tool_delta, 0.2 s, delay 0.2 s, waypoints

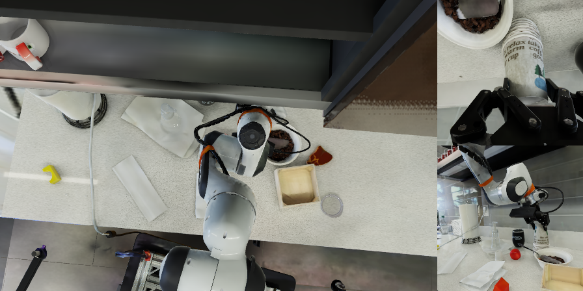R 133 1311 390, 15 86 48, -96 1 28, 64. Camera 1462, 0 98 19, 100 0 0

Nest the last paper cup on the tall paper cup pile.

R500500500500500500524
